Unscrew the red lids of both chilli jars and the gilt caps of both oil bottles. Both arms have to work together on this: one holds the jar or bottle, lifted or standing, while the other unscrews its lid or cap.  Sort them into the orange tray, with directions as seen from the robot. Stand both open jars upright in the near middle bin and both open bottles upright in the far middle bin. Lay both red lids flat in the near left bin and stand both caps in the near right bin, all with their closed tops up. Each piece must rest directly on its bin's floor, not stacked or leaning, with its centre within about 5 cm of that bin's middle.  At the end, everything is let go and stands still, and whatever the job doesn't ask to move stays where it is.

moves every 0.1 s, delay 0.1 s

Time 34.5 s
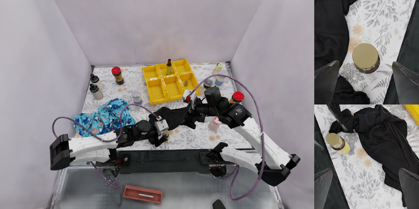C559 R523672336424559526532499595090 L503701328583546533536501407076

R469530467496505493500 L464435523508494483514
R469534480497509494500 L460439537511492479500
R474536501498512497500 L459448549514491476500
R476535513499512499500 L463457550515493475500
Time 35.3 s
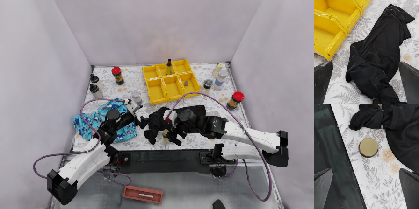C559 R509691326429567524531500595090 L483686354581513558558497419090

R495499505500504502500 L516480505512505491500
R497499504500504501500 L511473501512504491500
R498501504500504500500 L508473498510504493500
R499501504500503500500 L506476498508503494500
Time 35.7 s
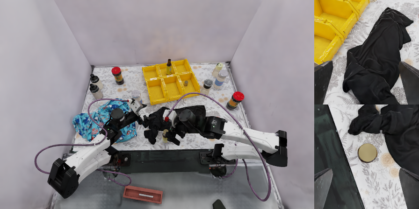C559 R508690327429565525533500594090 L486686356582508557557498418090

R499501503 L506481497507503495500
L505483496506503496500
L504484497506503496500
L503489498504502497500
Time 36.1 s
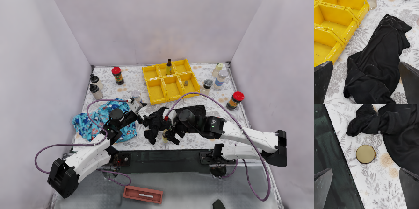C559 R508691327429565526535500594090 L486683356583504556556499417090

L502493499502502499500
L501498499
hold
hold
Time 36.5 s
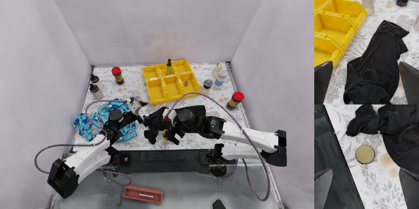C559 R508691327429565527535500594090 L487681355584501554554500416090

hold
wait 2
R494508501500500500491
R487515503500500500491
R484524505500500500484
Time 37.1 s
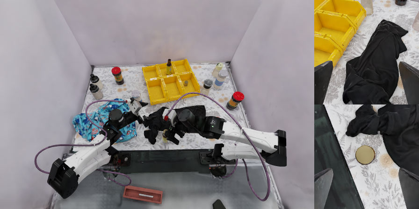C559 R507692328429565527535500594082 L487682355584502554554500416090

R483527505500500500490 L500498501
R486521505500500501483 L500497501
R487514504501500503489 L500498501
R490505503501500503492
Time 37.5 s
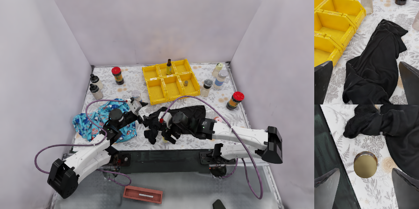C559 R503701329431568526535500594064 L487681355584502554554500416090

R494501502501500503500
R496498501501500502491
R498498500500500502491
R499500500500500501486
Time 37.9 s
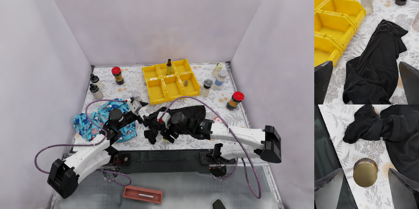C559 R502701329429566526535500594055 L487681355584502554554500416090

R500501499500500500491
R500501499500500500460
R500500499500500500460
R500500500500501500463
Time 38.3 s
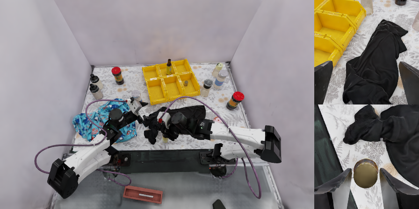C559 R501701329429566526534500594027 L487681355584502554554500416090

R500500500500501500474
R500500500500500500474
R500500500500500500474
R500488500
